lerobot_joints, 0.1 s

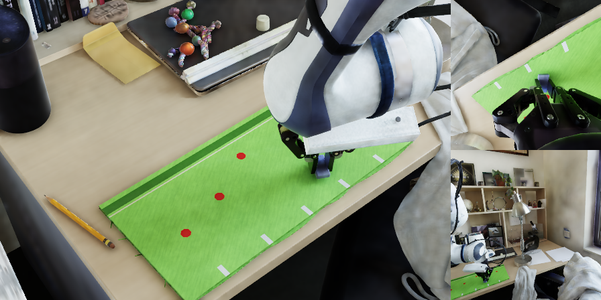R joints 5 24 10 -136 -16 164 10, 496 159 26, 8 2 -100, -32 95 -1, 20. Camera -151 173 701, 69 13 -71, 18 -98 -1
{"j1.pos": 5.3, "j2.pos": 23.8, "j3.pos": 10.1, "j4.pos": -136.3, "j5.pos": -16.2, "j6.pos": 164.0, "j7.pos": 9.6, "grip.pos": 22}

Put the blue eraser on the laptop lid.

{"j1.pos": 2.7, "j2.pos": 19.3, "j3.pos": 14.6, "j4.pos": -132.3, "j5.pos": -11.4, "j6.pos": 156.0, "j7.pos": 6.3, "grip.pos": 0}
